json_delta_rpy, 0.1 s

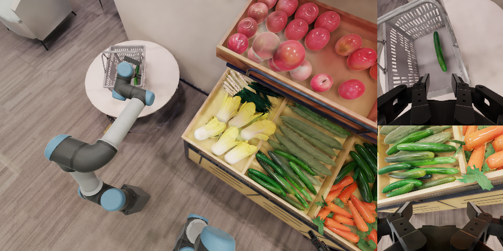R 415 -640 384, 56 36 -74, -5 -88 -47, 85. L 658 634 312, 34 45 -83, 34 -88 -34, 36. Camera 243 -92 1298, 30 20 -93, 56 -83 0

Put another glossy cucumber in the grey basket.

{"left": {"position": {"x": -6.0, "y": -13.5, "z": 19.3}, "rotation": {"roll": 3.1, "pitch": 1.1, "yaw": -2.2}}}
